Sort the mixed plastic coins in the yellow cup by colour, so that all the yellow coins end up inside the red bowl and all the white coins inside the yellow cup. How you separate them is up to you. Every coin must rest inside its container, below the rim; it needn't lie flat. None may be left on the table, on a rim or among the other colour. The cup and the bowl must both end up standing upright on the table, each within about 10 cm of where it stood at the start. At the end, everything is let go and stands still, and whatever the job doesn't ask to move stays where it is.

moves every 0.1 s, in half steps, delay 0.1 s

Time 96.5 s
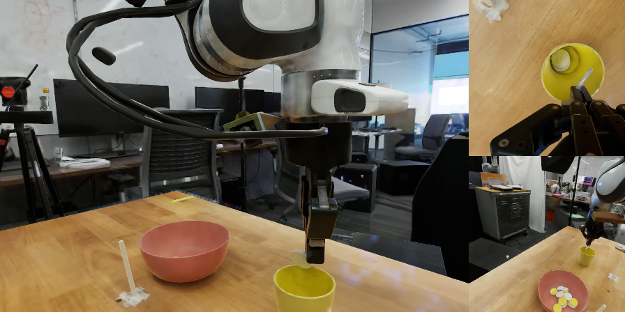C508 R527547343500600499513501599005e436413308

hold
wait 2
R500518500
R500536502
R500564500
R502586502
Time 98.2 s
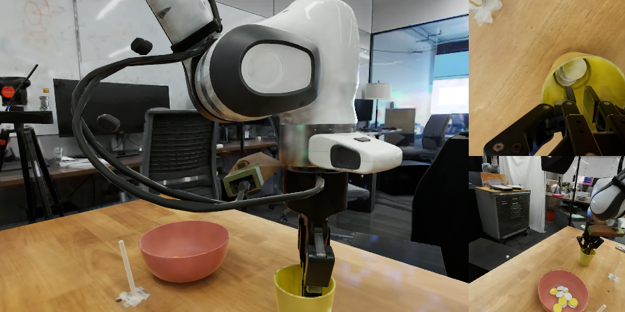C508 R527561343500600499513501599018e442420313

R500506500
hold
hold
R496498499
R496498499
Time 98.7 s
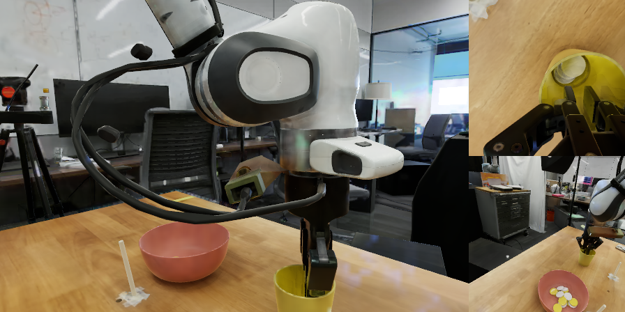C508 R528562343501600499513501599018e441419312

R487474496
R480450491
R475406498500498502500
R472366503498496502500
R445390525492472512500
R420428544487450516500
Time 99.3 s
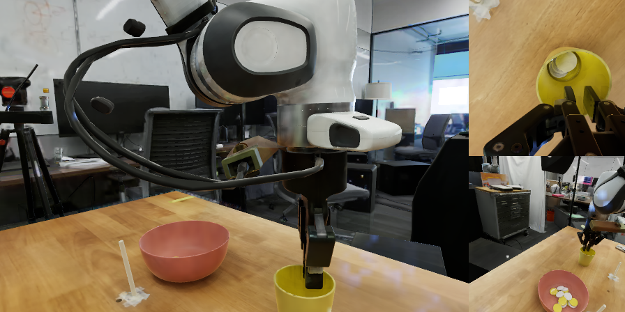C508 R526550345501600501509499600018e438415311

R395480562483430521508
R385516574482418523508
R383532578480414526511
R391536577480412526500
R401536577480412524508
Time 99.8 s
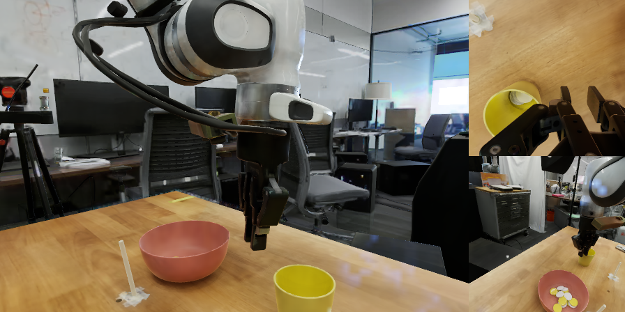C508 R504550361489599492461503592030e432413313

R410534580479410522500
R419532576479414520507
R427532573479420520500
R441530560480434515505
R453530548482444513500
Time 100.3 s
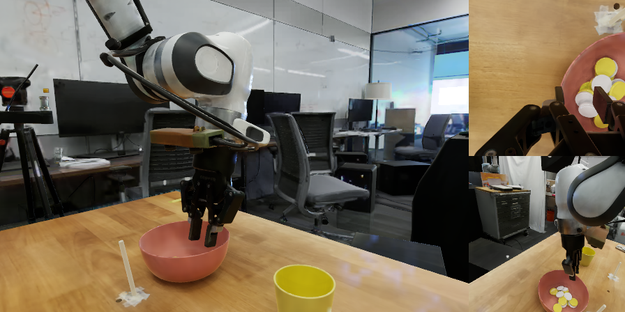C508 R483558379484596478417500556039e432419322

R467530532485464507500
R475528520486480502500
R491516508488490500500
R506506497489494498500
R515496493491496497500
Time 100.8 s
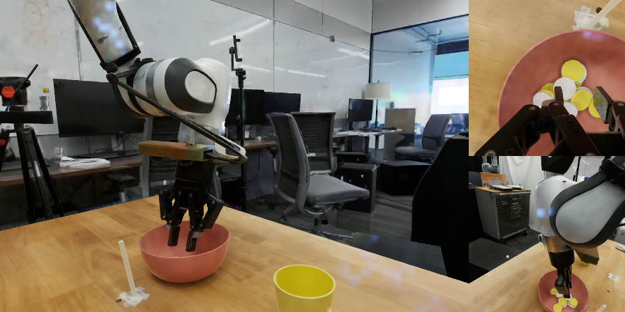C508 R476563384484595474412498547039e432423327

R519492491491498497500
R517492491491498497500
R516492489491498497500
R514494489491500497500
R511498492493500497500
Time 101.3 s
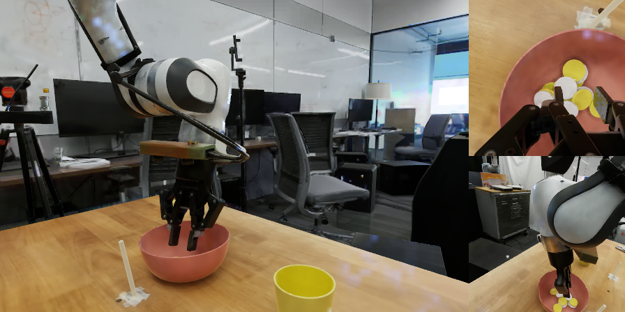C508 R477562384485595472411499545039e432423328

R507502495
hold
hold
hold
hold
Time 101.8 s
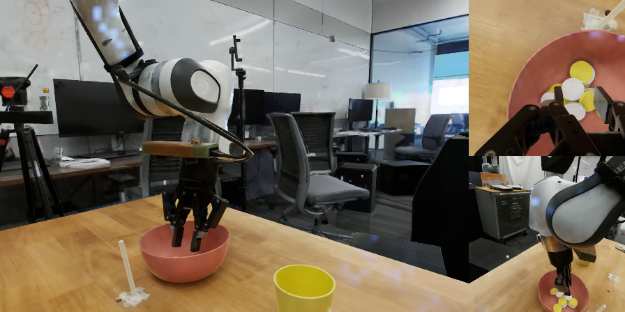C508 R478562383485594470411501546039e432424328

R498496502
R498496500
hold
hold
hold
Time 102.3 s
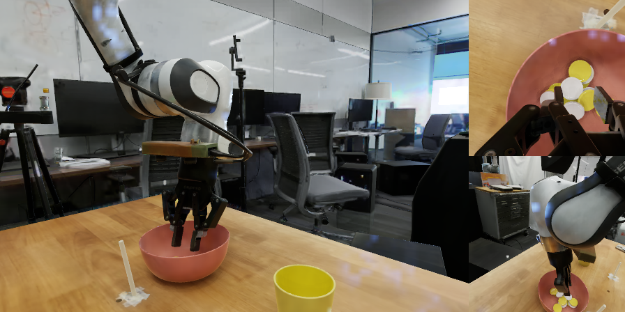C508 R478562383485594470411501546039e432424328

hold
R495512493503502504500
R492524487503504508500
R491532483506504509500
R489536484506506511500
R488536490508504513500
R489530498510504511500
R490528502512502508500
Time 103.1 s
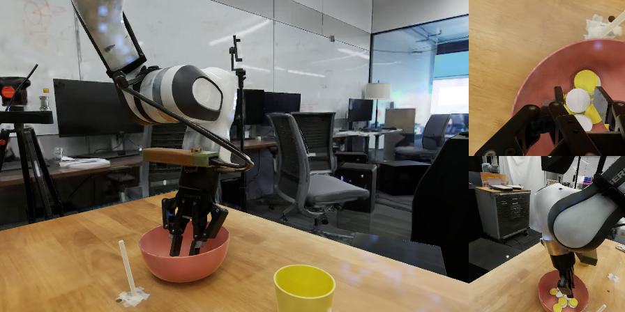C508 R478566379482593468412499548039e434425329

R489526506511500506500
R487528508511500506500
R487530508511500504500
R487528508511500504500
R489522510511500504500
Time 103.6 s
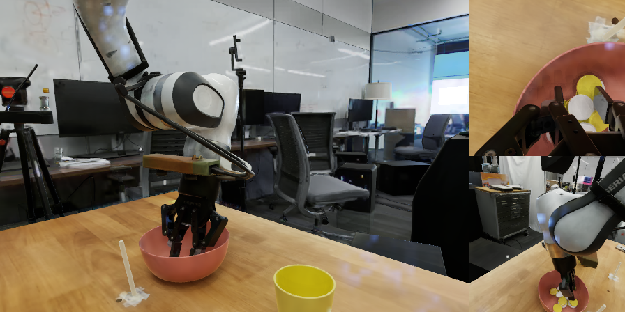C508 R477569378481593468412498548039e434426329

R490518512511500504500
R492514513513500504500
R492512513513500504500
R492512512511500504500
R493510507509500505500
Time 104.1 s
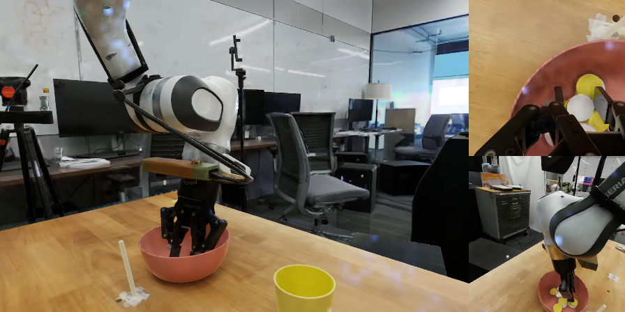C508 R477570379480594471412496548039e435427329

R495506505507500503500
R498504502
hold
hold
hold
